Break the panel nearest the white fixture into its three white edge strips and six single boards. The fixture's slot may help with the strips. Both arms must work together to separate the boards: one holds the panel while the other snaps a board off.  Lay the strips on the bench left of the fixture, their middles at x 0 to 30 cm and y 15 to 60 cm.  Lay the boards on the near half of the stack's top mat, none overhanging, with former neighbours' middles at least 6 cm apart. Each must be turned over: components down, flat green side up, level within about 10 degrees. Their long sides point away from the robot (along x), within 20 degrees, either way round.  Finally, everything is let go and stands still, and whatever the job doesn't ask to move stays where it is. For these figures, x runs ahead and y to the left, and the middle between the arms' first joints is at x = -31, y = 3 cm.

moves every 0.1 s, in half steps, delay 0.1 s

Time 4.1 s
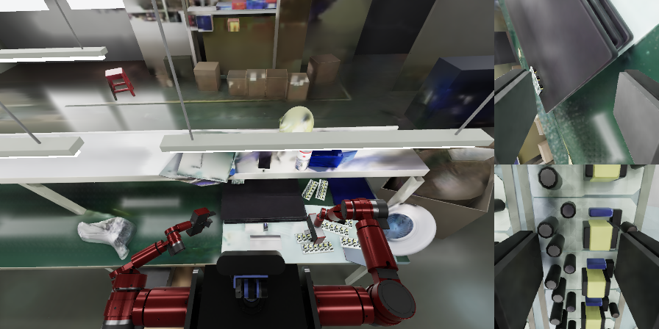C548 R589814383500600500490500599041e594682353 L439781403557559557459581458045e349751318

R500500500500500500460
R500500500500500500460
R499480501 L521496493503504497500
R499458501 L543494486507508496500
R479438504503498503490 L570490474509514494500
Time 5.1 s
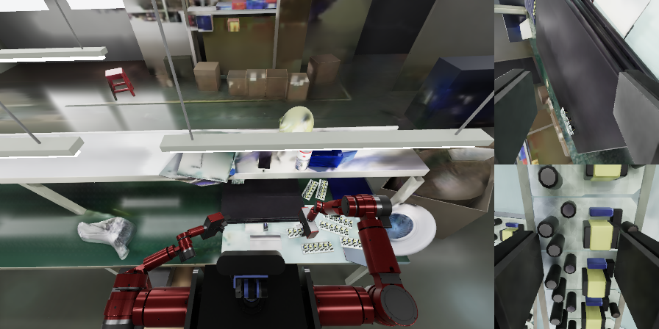C548 R569796385490599501482497598041e589669349 L466776394572547552459588477045e361759318

R365464514503482520490 L594484456513520490500e560534487
R367466513504482518490 L594484456513520490500e564532485
R367466513504482518490 L591482456511518489500
R366466511503484520490 L587484454511518492500
R401476507503488514490 L561490468509514494500
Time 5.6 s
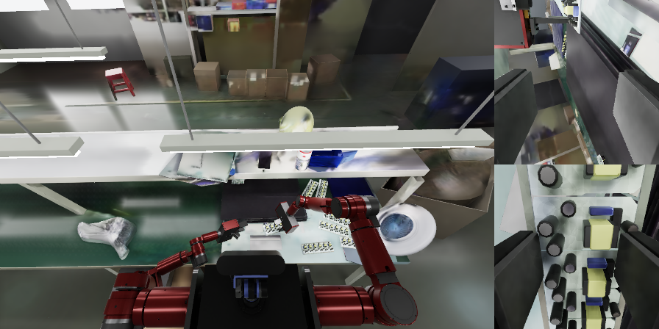C548 R534787389472596501468489594041e580670348 L490772382584534542464593495045e375765317

R436486504503492509490 L537492481506508497500
R469492502501496504490 L516496490e523512486
R492498500 L506498497e516510485
hold
hold
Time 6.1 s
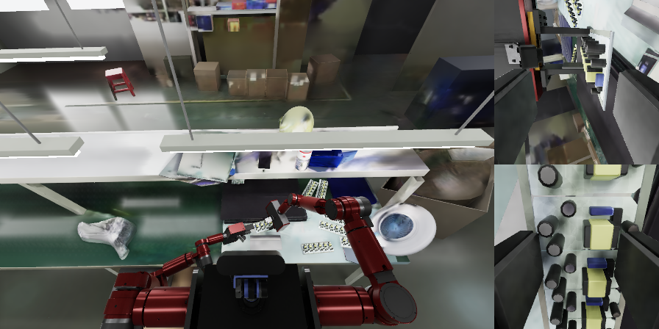C548 R522784390466594501464486592041e576672348 L497771379587531539466594501045e381767315

hold
hold
L501510501499500499464
L504520504499500499464
L507532507501500499481
L510538510e519510485
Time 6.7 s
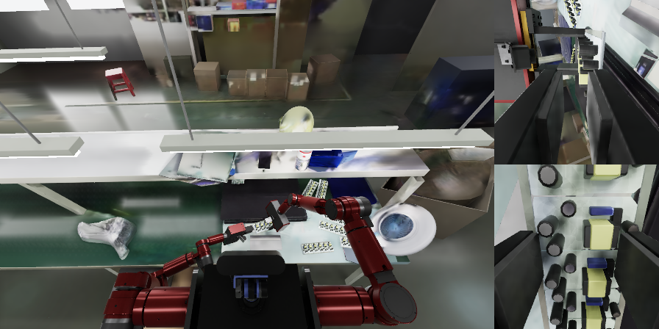C548 R522784390466594501464486592041e576672348 L498774379587530539467594501013e381768315

L513530510e526510486
L517514509
L514506506
L510502504
L506500503
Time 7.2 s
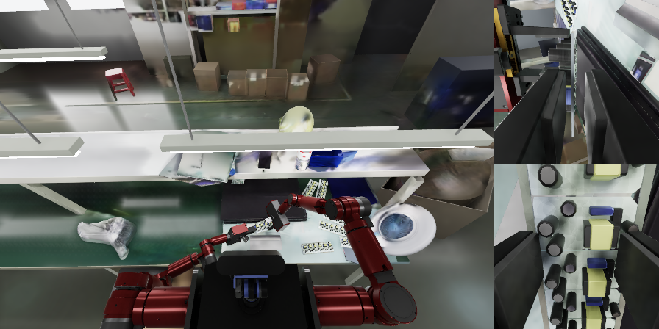C548 R522784390466594501464486592041e576672348 L501779381587530539467594501011e386769313

Le511504492
Le510506490
hold
hold
L499498499500502500489
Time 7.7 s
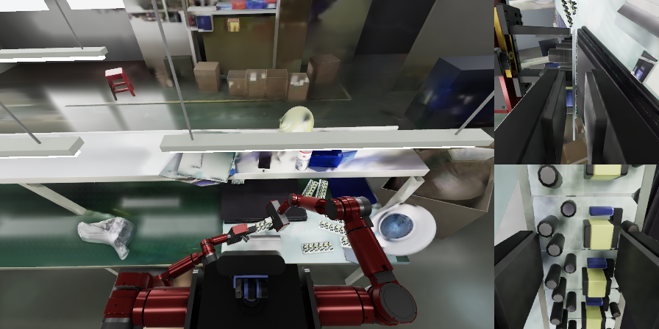C548 R522784390466594501464486592041e576672348 L501779382587530539467594501010e387770312

L499498499500502500489
Le507504490
Le509506489
L501498499503500489500
L500500500507502482500
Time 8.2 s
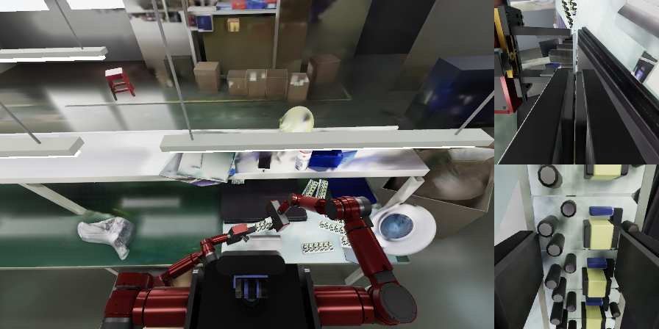C548 R522784390466594501464486592041e576672348 L501778381588528539469595502000e387770312

L497506500509504477500
L497504500510504473500
L494504500510504476500
L494504500510504476500
L490502498507502485500
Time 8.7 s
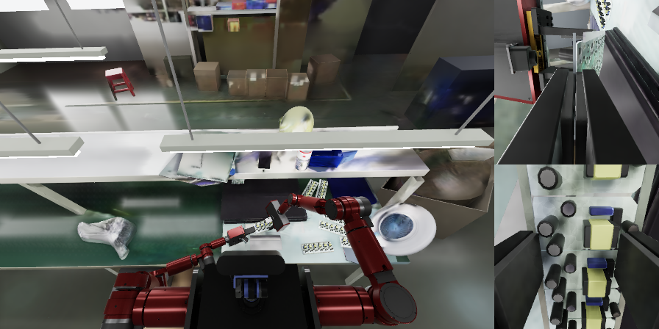C548 R522784390466594501463486592041e576672348 L501778381593502537493599511001e379767316

L484502496504502493500
L449502499494492506500
L415508505484482518500e459538401
R496498501500504508490 L397516517471470525500e494552363
R493494501501510516490 L388532531466464534500
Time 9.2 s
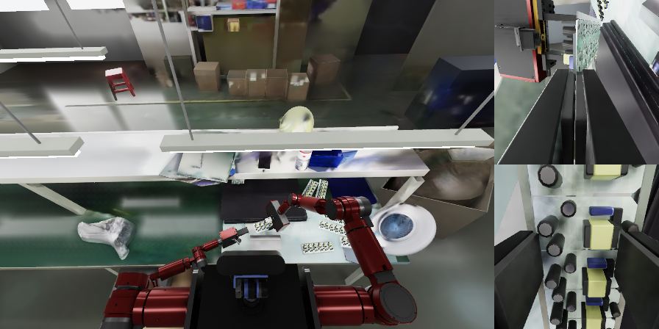C548 R522784390465594501464485592041e578672348 L488779381590509543487599504000e373768310

R490492501503520525490 L391538540464462529500
R486488503504524533490 L398550547466464531500e547516462
R486488500501526535490 L406558553470470529500
R486488500501526535490 L412562558473474527500
R487488501501526535490 L423564550476478524500
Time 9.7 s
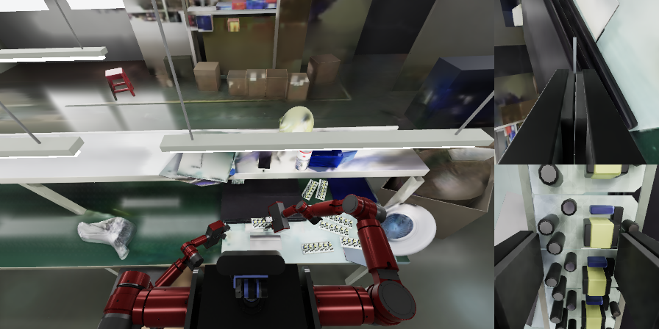C548 R517781391443581514487475596040e598678352 L460794393564550559463587466000e380774295

R487488501500526537490 L436562540479482521500
R489490500500526537490 L459562524481490518500
R490494501500528537490 L476558510483498514500e498490533
R494500500500520528490 L487542501487500510500e495492524
R497504497498512518490 L493528499493502507500
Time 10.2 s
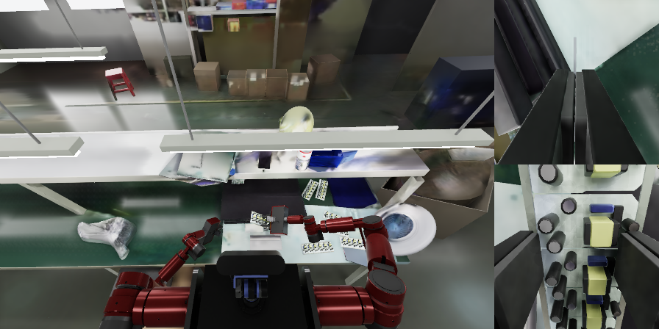C548 R513776392425559531517472594041e626711349 L448810401547570555455572447000e382772304

R499502499499506507490e506516492 L500514494
R503504500 L500504494
L501502496
L501504496
L501504496
L501502496
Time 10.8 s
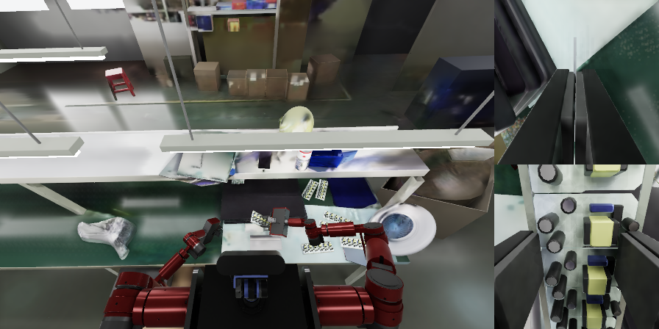C548 R513777392423555534523474594041e629719346 L447812401545572553453570446000e382771305

hold
hold
hold
R494498500501504507490 L499492496500500500540
R490498501501510513490 L496482493500500500540
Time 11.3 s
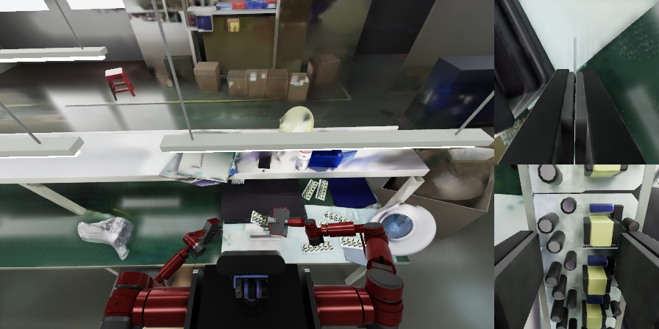C548 R513776392423554534524474594041e629719346 L447812401546572553453570446007e382771305

R489502503503514520490 L516456493504496484530
R483496503504518527490 L538432493509494469509
R479496504505522534490 L558434482498488458500
R475496500505524537490 L568442472485482448500
R473496495504520535490 L575444468479482442500
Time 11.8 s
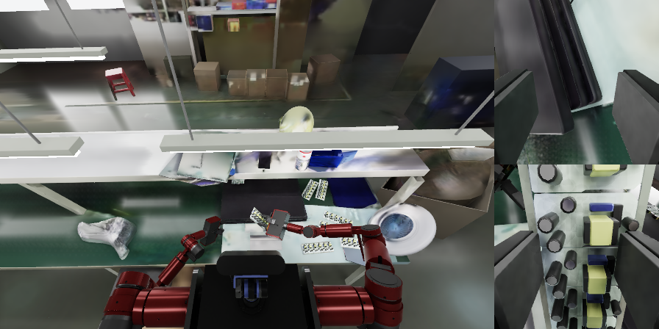C548 R509775394421536549543478587041e627724345 L456798398558558557477579443044e386773299

R476500495502518531490 L575448465475482440500
R480498500503520528490 L572446468472480440500
R479498498501520530490e458538494 L571444470472480440500e560502453
R477498500501520530490e449534497 L570444471475482440500e560498450
R476496498504518527490 L565446470474482442500
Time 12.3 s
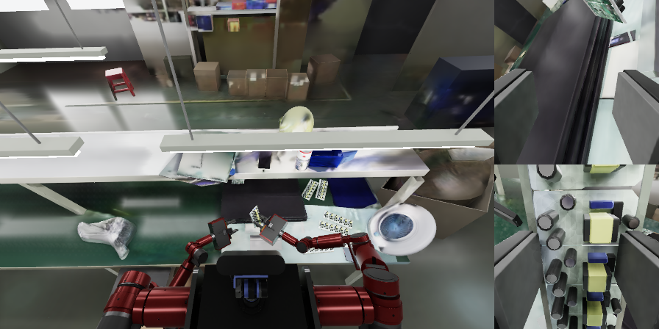C548 R504773395425511565565492576041e619736343 L476783390574534558530561427044e402775286

R482498496501514521490 L561444474472480440500
R487502496500508514490 L558442477474480439500
R493502499500504506490e474484517 L553446477474482442500e560478447
Re478468527 L548450478474482445500e550476451
R496496499 L534466483482488462500
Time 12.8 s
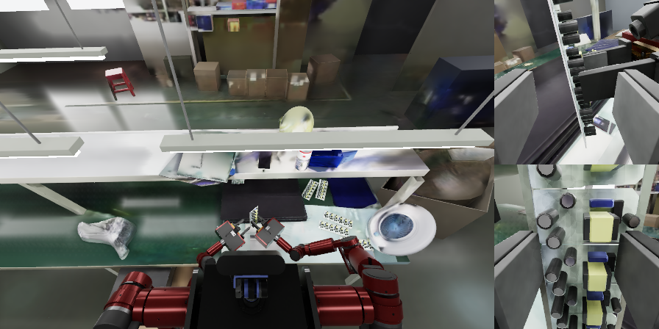C548 R501773394431500572572500569041e610741342 L491767383574507567566515426044e420771272

L521482490489494477500
L510492496494498489500
Re493486510 L503498497
Re491486511
hold
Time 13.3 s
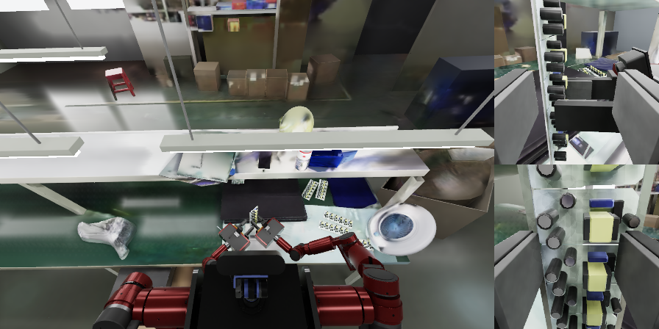C548 R501773394431500572572500569041e608738344 L495763382571500570570499429044e425768267

hold
hold
hold
hold
hold
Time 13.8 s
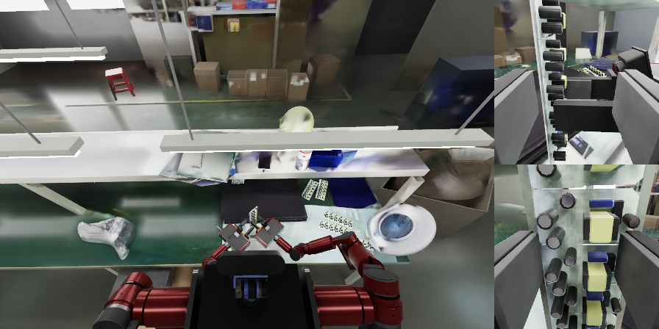C548 R501773394431500572572500569041e608738344 L495763382571500570570499429044e425768267

hold
hold
L497498511501502501465
L494496520503504500465
L491494534504504499482
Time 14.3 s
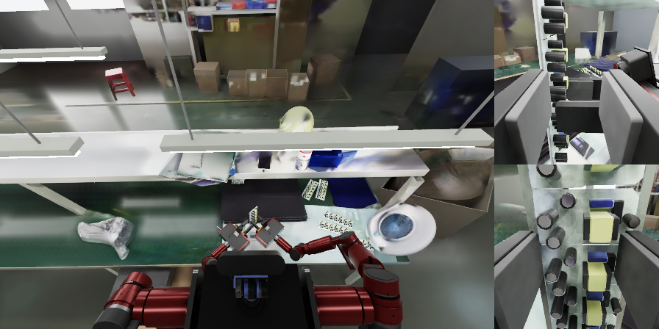C548 R501773394431500572572500569041e608738345 L494763383572500569569500428020e424769269

L490494541504506501500
L500494534504504501500e465516553
L510496524e478508538
L511500511
L507498507
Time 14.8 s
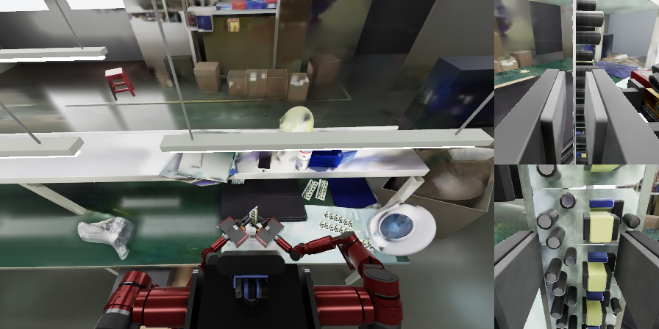C548 R501773394431500572572500569041e608738345 L494762390574498567567501426011e417772280

L503498503
hold
hold
hold
L500502503500500500489
L500502503500502500489
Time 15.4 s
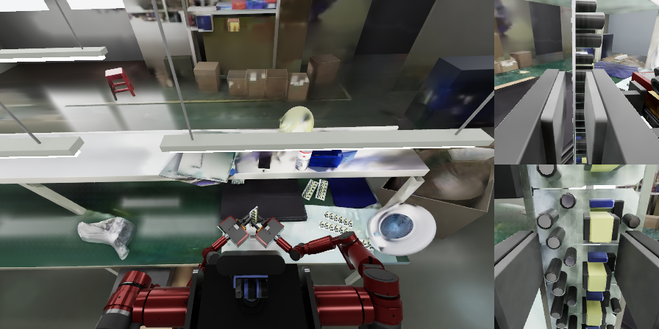C548 R501773394431500572572500569041e608738345 L495762391574498567567501426005e418772281

hold
Re491486508
Re487480513 L500500500499510501500
L500500500499518501500
L499500501501526501500
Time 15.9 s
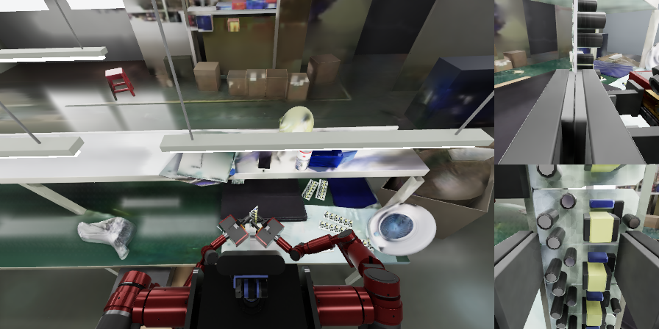C548 R501773394431500572572500569041e607736346 L495762391578499563563501422000e412773286

L499502501501532501500e376498610
Re486480511 L497502500501532504500e376482616
Re484478513 L496502499501530504500
L489502494501520501500
L485502490500512503500
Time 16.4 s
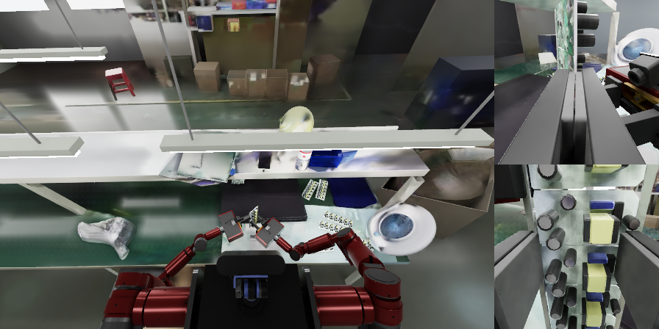C548 R501773394431500572572500569041e605734347 L494762391591499541541502409000e386770310

L465508481507506513500
L442514475517504523500
R501500501490500510490 L435526479525504537500
R501500501481500521490 L435532491532504550500
R501500501471500531490 L438532499536506554500
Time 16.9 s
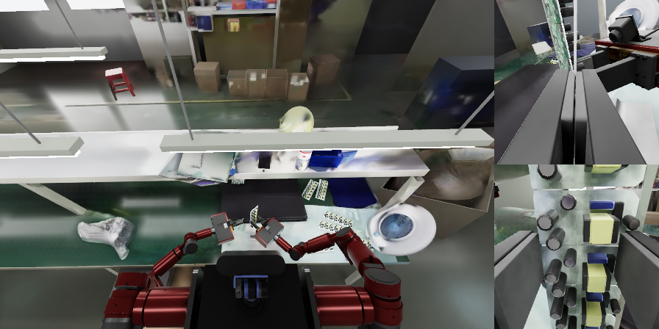C548 R501773394430500572571507570041e605733347 L482766386592514536532524408000e373767311

R503502500461500538490e499498501 L439534504538506556500
R503502500459500541490e497494503 L438540508539506554500
R500500500460500542490 L436544509539508554500
R500500500460500542490 L432562516538506556500
R500502500459500541490 L428576523538506556500
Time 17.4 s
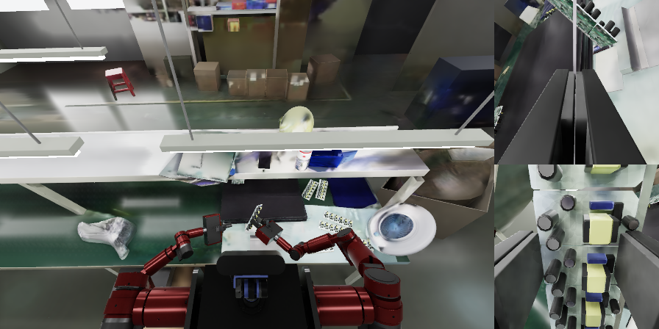C548 R501772394430500571559557558041e606734347 L465777388578546542503565424000e364763312

R501502501459502541490e497496503 L426586525535506556500e476490495
R503502500460502542490e493492504 L428590526535506556500
R499500499461500541490 L439588521526506547500
R500500500461500541490 L450582515517504540500
R503500500460500542490 L465572510505504528500
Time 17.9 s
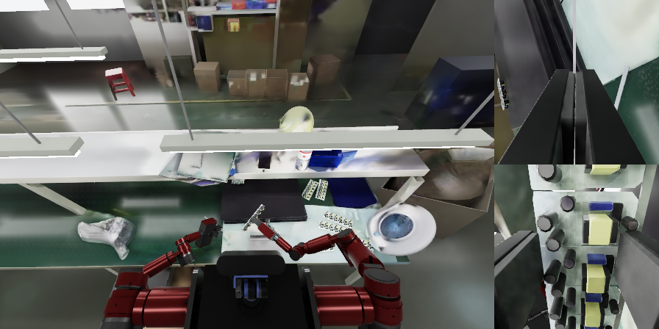C548 R501773394430500572528592527041e606735346 L447800395554564556464577447000e360762310

R503502500459500541490e497492506 L480564503493502518500
R501502501470500529490e490484510 L489542503491500511500
R497498500484500518490 L494524503494500506500e514506500
R500500500491500508490 L496512501e511508494
hold
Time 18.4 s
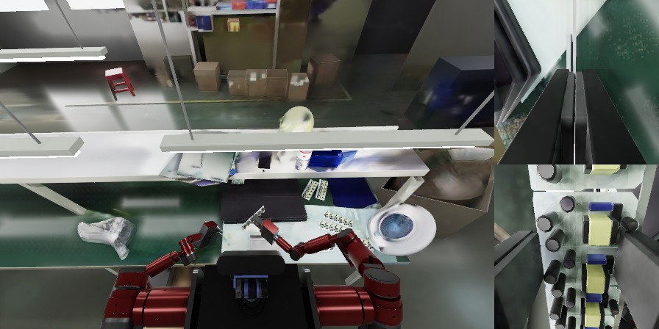C548 R501773394430500572501600500041e606735346 L443812396545572553453569445000e362763311

hold
hold
hold
R500500500489500511490 L497490497500500500540
R500500500480500522490 L497482494500500500540
R501502499467500535490 L520454495506496483530
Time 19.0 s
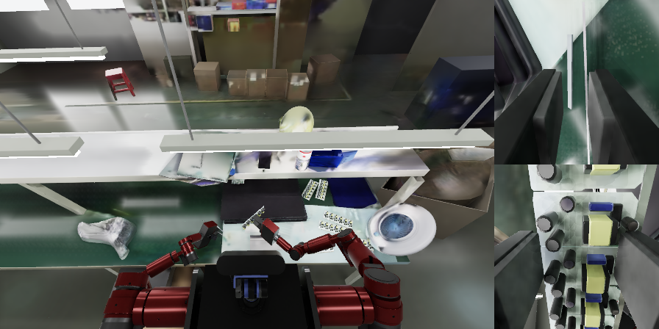C548 R501772394430500572494600494041e606735346 L443811395545572552453569445025e362764310

R503502500454500545490e497494503 L540430495510494468510
R501500501451500548490e494490506 L558436482499488456500
R497498500454500548490 L572444477485482448500
R500500500453500549490 L580446473478480443500
R501502499453500549490 L581448471475480440500
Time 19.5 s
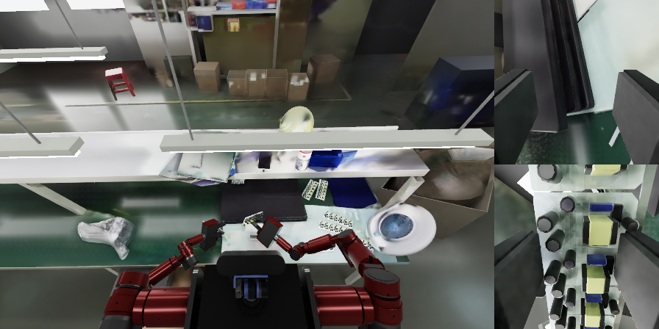C548 R501772394430500571454576455041e607736346 L457795392562554557488579439044e368769301

R501502501453502549490e493492504 L580448473474482439500
R500502500453500549490e490486510 L575446474474480439500
R496496499456498546490 L571444478474480439500
R500500500453500546490 L568444478474480439500e583512439
R501502499464500535490 L564444479474480439500
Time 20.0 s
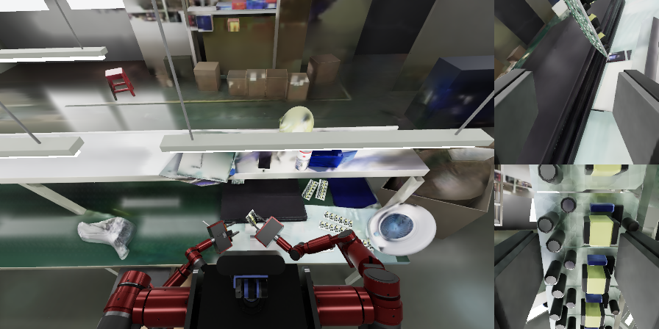C548 R501773394430500571430520431041e607736346 L477780385575527560540554426044e389775286

R501500499480500522490e490484510 L564446479475480440500
R500500500490500510490e483476514 L558448482474480442500
R497498500 L553450482474482442500
L537466489482488459500
L521482493489492474500
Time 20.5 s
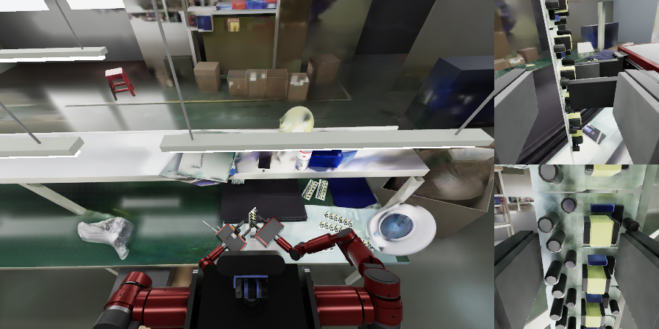C548 R501773394430500571429500430041e606734347 L491766381571502570570507429044e412773270

L509490497494496489500
Re493494504
Re493494504
hold
hold
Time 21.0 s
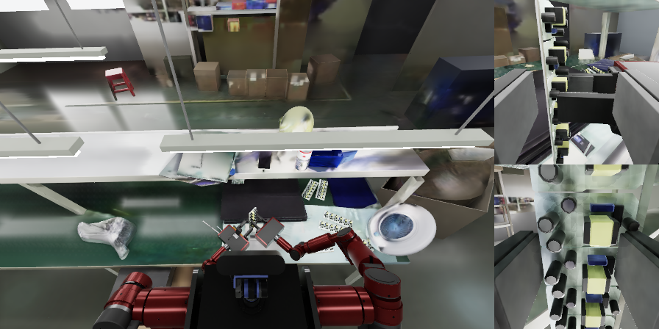C548 R501773394430500571429500430041e605734347 L493764380570499572572499430044e417772267

hold
hold
hold
hold
L498500510500500500465
L497498520500500500465
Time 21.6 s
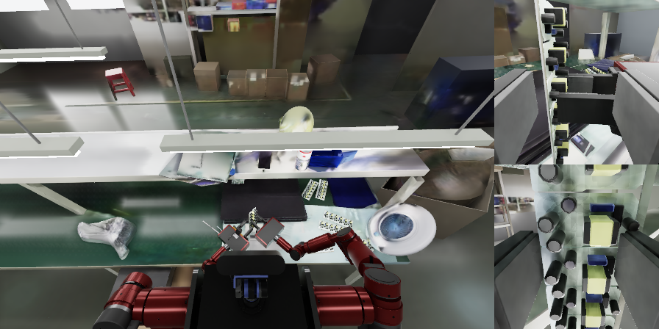C548 R501773394430500571429500430041e605733347 L493764381570499572572499430037e417772268

L495498532500500503481
L495496541
L502496534
L510498524
L508498514
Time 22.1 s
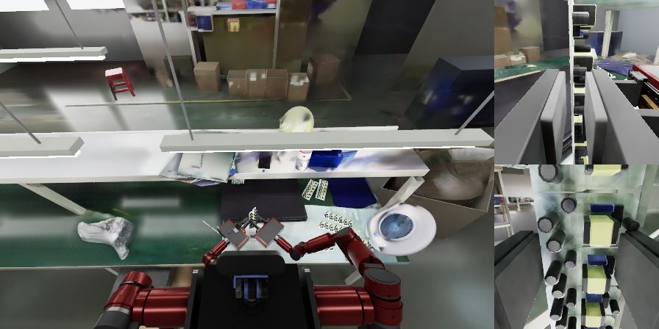C548 R501773394430500571429500430041e605733347 L493764388570500572572499430010e417772275

L506498509
L503500503
hold
hold
hold
L500500503500500500489
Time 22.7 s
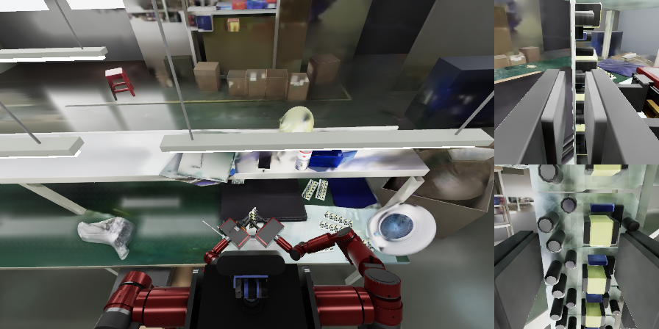C548 R501773394430500571429500430041e605733347 L494764390570500572572499430010e418772277

L500500503500500500489
hold
hold
L500500500500510500500
L500500500500520500500
L499500501500528500500
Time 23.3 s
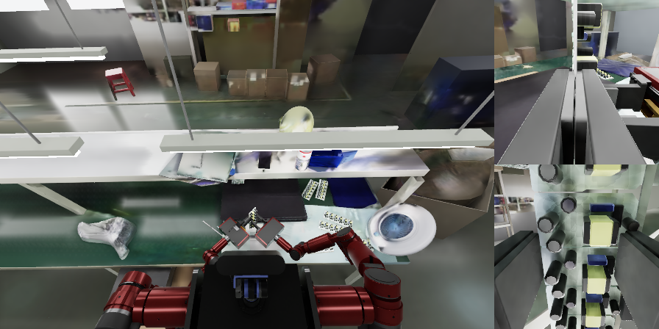C548 R501773394430500571429500430041e605733347 L494764390573500568568499427000e413773282

L499500501500532500500
L497502500500530503500
L496502499500528503500
L492500494501520501500e406464587
L486502489501514501500e432470553
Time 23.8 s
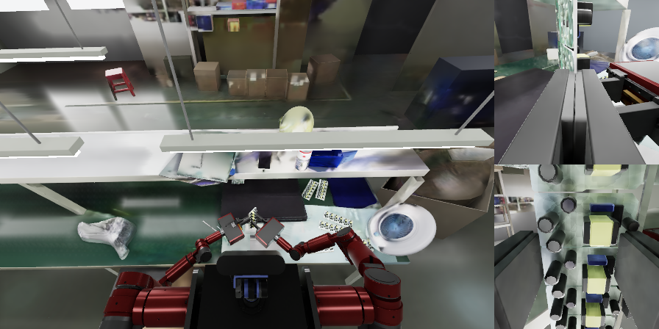C548 R501773394430500571429500430041e605733347 L494764390588500547547499412000e385772306

Re493494504 L466508477507508513500
Re493494504 L442514472514504526500
R499498501510500490490 L432522477522506537500e432486491
R500500500519500482490 L431528487531508548500e426474511
R500500500530500471490 L431530495536508554500
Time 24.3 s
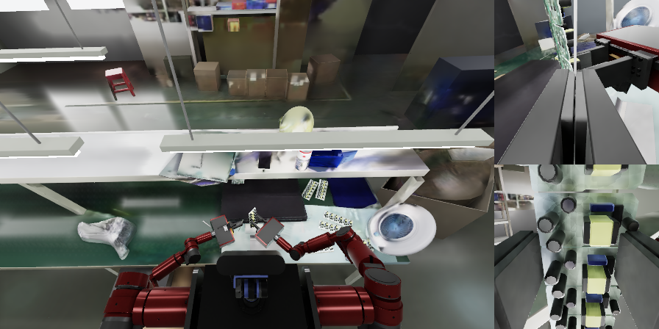C548 R501773394430500571429507430041e604732348 L482767384590515541538521410000e370767308

R500500500540500461490 L432532499538510556500
R500500500540500458490 L431538503536510557500
R500500500540500458490 L429542508538508558500
R500498500541500459490 L426558513536508557500
R500498500541500459490 L423574516536510557500
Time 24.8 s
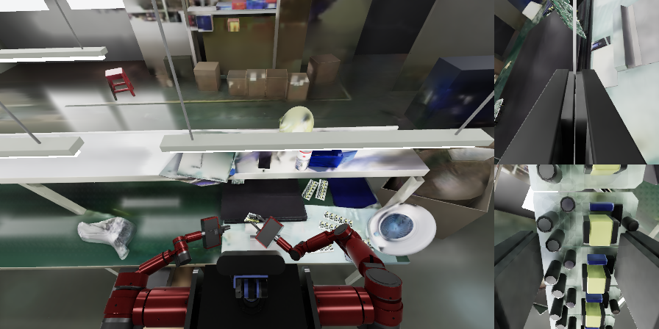C548 R501773394430500572441557442041e602729349 L463778385577546545506564424000e357760312

R500500500540500458490 L421584522536510557500
R499500501540500458490 L421590522535508556500
R499498501540500458490 L431586518525508548500e497510477
R500498500540500458490 L445580512517506540500
R500498500541500459490 L465570510504502527500
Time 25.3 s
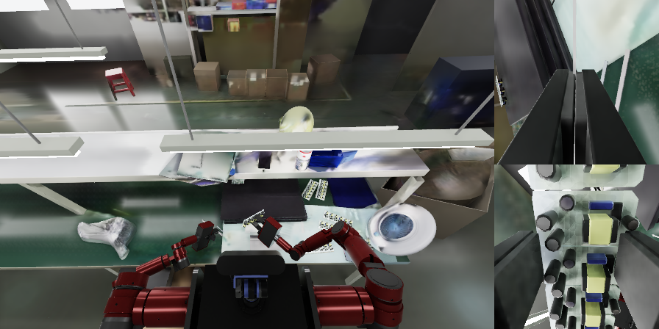C548 R501773394430501572473592473041e598726351 L443800390554563556463577448000e352758309

R500498500541500459490 L477566503493502518500
R500500500529500469490 L489542503493502510500
R501500501519500482490 L493524501494500506500e516510499
R501498501510500490490 L497510500e514512492
hold
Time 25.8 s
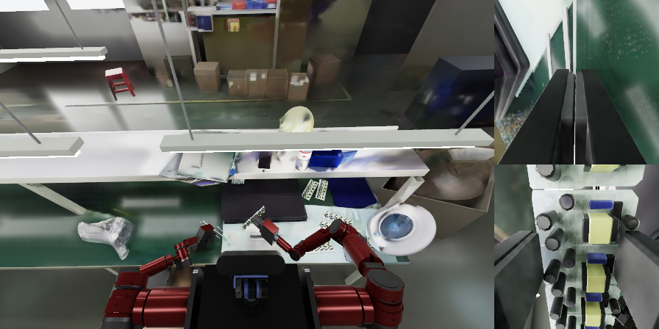C548 R501773394430500572500600499041e595723352 L439812391545572553453570446000e354760310

Re506504500
Re507504499
R504502501
hold
hold
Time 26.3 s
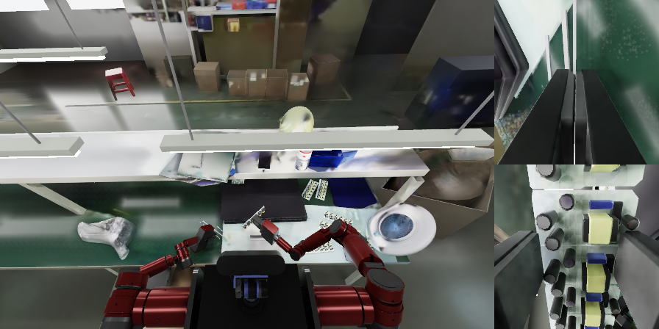C548 R501773394430501572501600500041e596723352 L439812391546572553453570446000e355760309

hold
hold
L497492497500500500540
L496482496500500500540
L516458493504496484530
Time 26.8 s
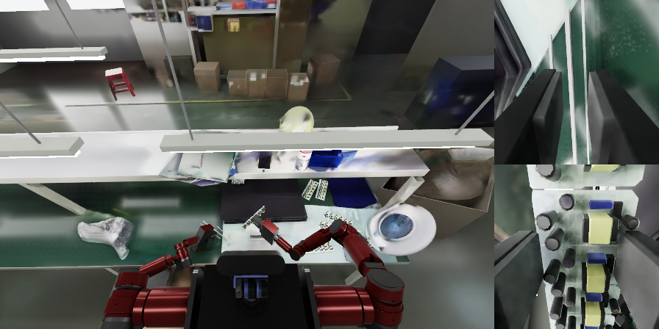C548 R501773394430500572500600500041e596723352 L439811390545572553453570445025e355761308

L538434493509494469510e512524455
L555442479496488456500e525534448
L567454468484482446500
L571460464478482443500
L573462463474482442500
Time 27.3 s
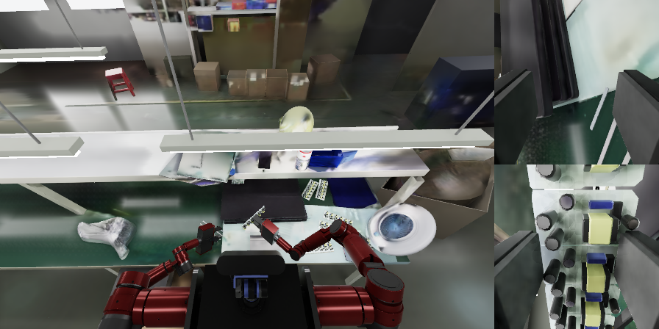C548 R501773394430500572501600500041e596723352 L452796386563554556488578439044e360767298

L571460464472480440500
L568460467472480440500
L564458468471482442500e559522443
L563456470472482440500e561516440
L558458471472480440500
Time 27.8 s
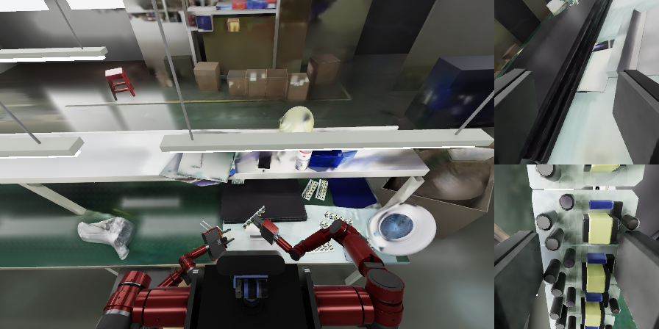C548 R501773394430500572501600500041e596723352 L470785377576528558539552424044e376774282

L554460472471480442500
L548460475472482443500
L547462476472482443500
L533474482481486460500
L520484489489492477500
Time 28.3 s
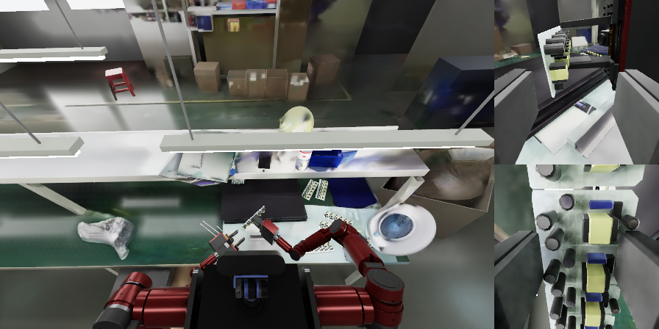C548 R501773394430500572501600500041e596723352 L483774371574504567567505426044e396775265

L510492496494498489500e507498493
hold
hold
hold
hold
